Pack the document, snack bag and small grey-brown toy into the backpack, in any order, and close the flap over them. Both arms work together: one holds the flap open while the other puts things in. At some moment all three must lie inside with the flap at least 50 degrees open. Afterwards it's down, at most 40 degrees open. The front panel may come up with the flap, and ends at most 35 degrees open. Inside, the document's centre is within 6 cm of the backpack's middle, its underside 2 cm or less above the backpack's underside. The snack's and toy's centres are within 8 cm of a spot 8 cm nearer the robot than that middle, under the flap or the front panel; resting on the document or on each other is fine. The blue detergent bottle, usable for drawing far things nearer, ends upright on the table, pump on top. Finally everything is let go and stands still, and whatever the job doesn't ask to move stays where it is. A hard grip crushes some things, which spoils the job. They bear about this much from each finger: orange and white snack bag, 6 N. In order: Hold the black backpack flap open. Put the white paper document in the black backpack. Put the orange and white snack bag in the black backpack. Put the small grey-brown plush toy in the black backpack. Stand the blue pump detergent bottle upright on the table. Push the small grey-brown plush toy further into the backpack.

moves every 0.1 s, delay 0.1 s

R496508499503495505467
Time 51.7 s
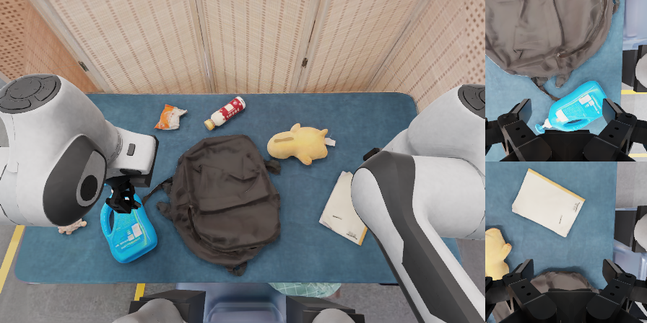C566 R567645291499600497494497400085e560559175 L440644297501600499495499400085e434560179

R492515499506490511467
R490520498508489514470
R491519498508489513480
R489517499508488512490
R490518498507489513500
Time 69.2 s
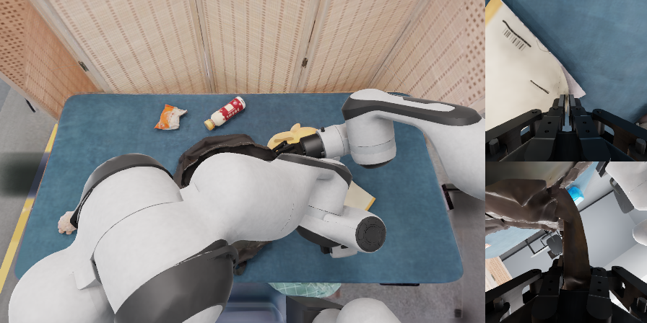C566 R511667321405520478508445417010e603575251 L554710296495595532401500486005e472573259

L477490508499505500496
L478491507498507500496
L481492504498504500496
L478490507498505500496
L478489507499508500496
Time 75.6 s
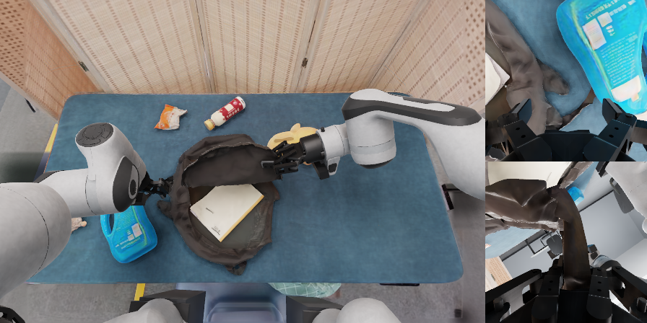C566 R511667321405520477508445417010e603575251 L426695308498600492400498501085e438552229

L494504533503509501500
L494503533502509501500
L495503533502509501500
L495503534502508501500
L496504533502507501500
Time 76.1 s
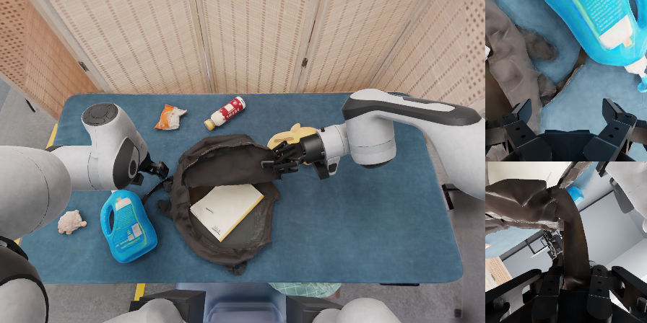C566 R511667321405520477508445417010e603575251 L423696325495600498402496518085e432555241

L497504534502506501500
L498505534502505500500
L499505534501504500500
L500505534
L502505534500502501500
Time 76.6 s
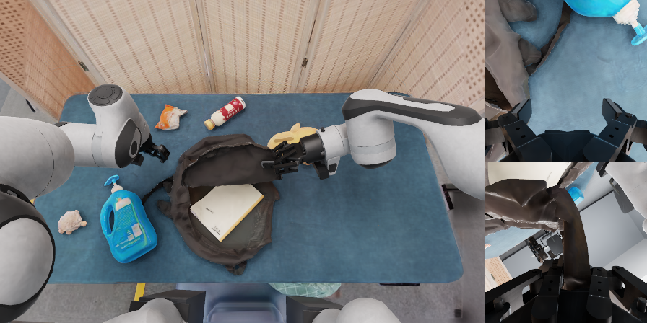C566 R511667321405520477508445417010e603575251 L422698343495600501404495526085e428560253

L503505533
L503506532
L502506533
L503506534
L504506534
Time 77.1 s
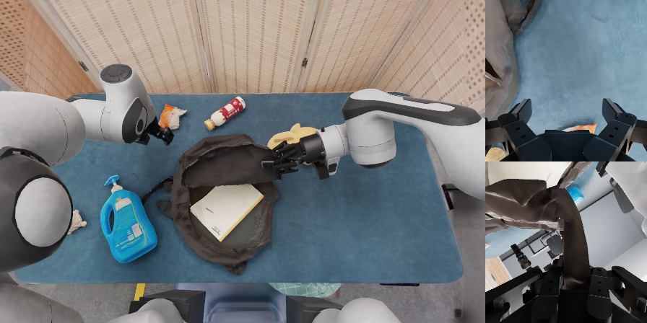C566 R511667321405520477508445417010e603575251 L423700360495600502404494527085e426568264

L503506534
L502505531
L502505526
L502504520
L501502511
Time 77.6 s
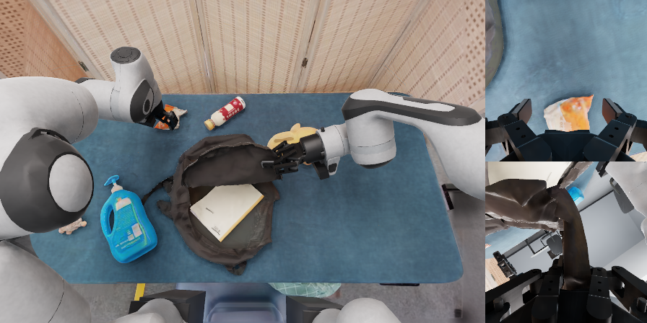C566 R511667321405520477508445417010e603575251 L424703375495600502404494527085e425576274

L501502509
L501502509
L502503511
L501503510
L500502508
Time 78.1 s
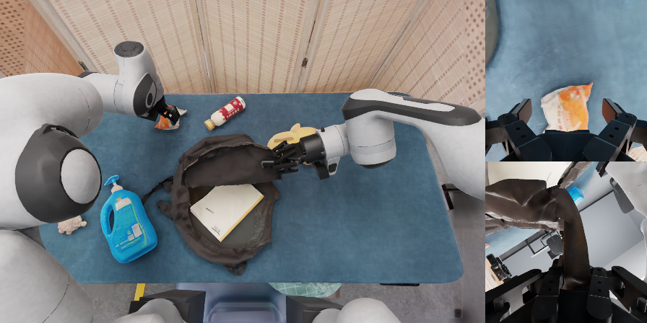C566 R511667321405520478508445417010e603575251 L425703379495600501404494527085e425579277

L500501508
L501502507
L501503507
L501502504
L500501502
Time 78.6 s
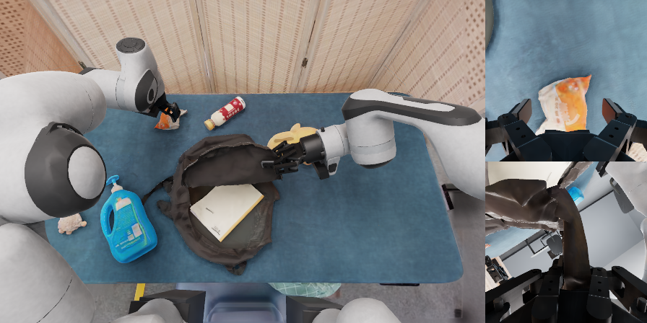C566 R511667321405520478508445417010e603575251 L425704382495600501404494527085e425581278

hold
hold
hold
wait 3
L503510501
L506520501
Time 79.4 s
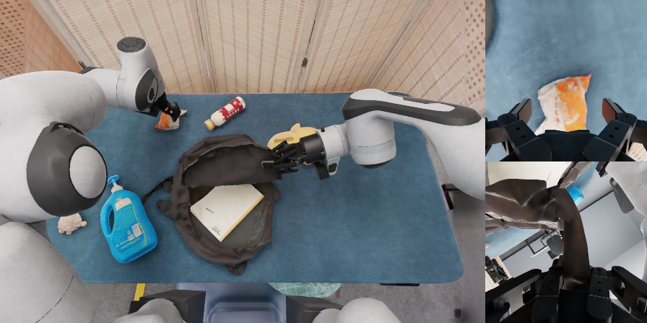C566 R511667321405520478508445417010e603575251 L425705382494600501404494527085e425582279

L504524501
L500519501
L497512501
L499506501
L501507501
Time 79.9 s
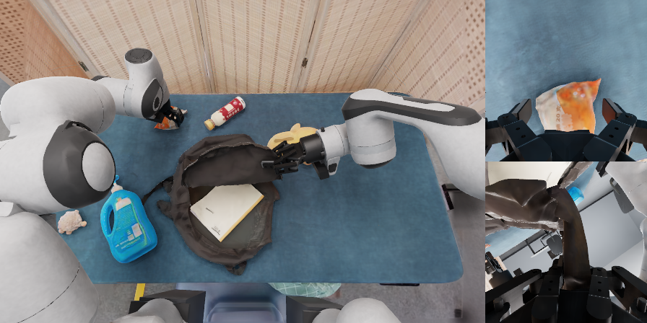C566 R511667321405520478508445417010e603575251 L426714382494600501404494527085e425586283

L499506501
L499507501
L500508501
L500507501
L500507501
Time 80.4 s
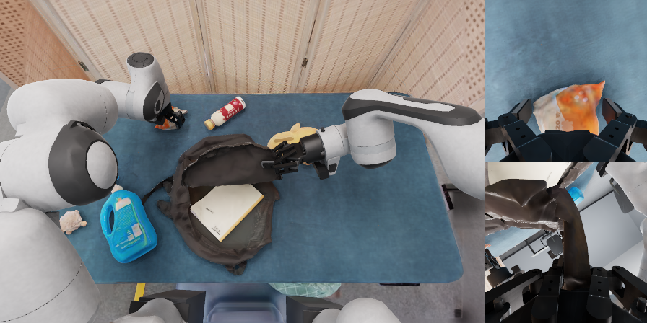C566 R511667321405520478508445417010e603575251 L426717382494600501404494527085e425588284

L499505501
L500503500
hold
hold
hold
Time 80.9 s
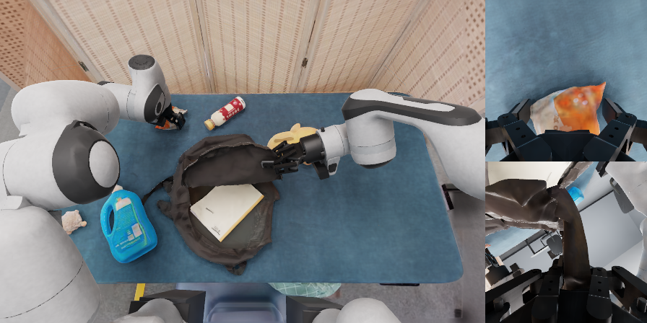C566 R511667321405520478508445417010e603575251 L426719382494600501404494527085e425589285

hold
L500499500500500500494
L500500500500500500494
hold
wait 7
L500476496
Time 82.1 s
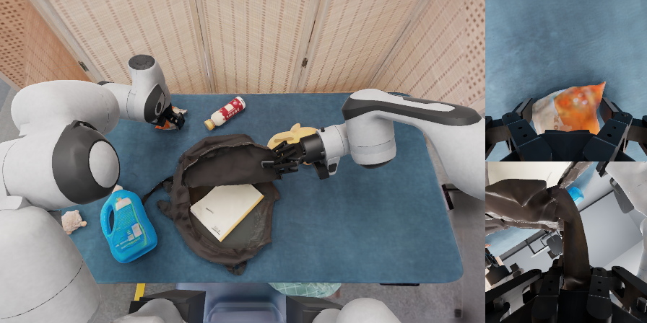C566 R511667321405520478508445417010e603575251 L426719382494600501404494527079e425587283

L500452491
L499452477
L498473466
L498496463
L499498480
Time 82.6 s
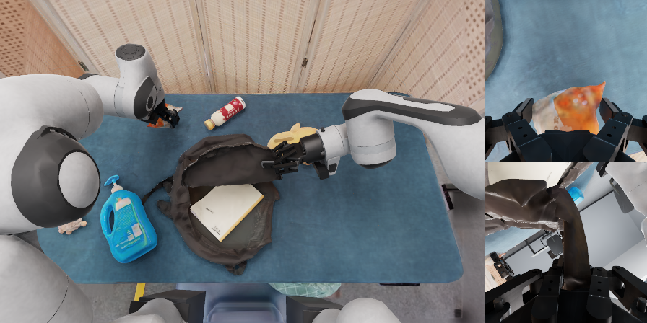C566 R511667321405520478508445417010e603575251 L425704371494600501404494527079e426575273

L499490480
L499493472
L498496462
L497494464
L498493466
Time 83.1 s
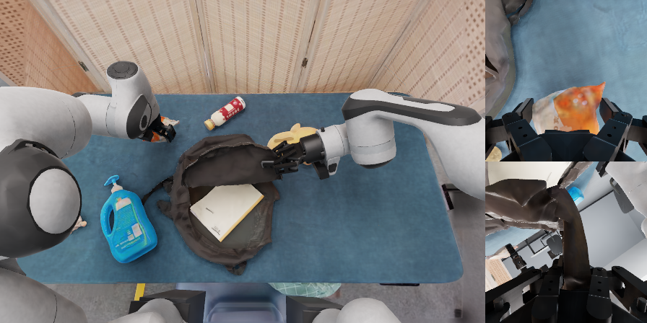C566 R511667321405520478508445417010e603575251 L423701356494600501404494527079e426567264

L499495467
L498496466
L499496465499499500500
L500495465
L501495466499497500500
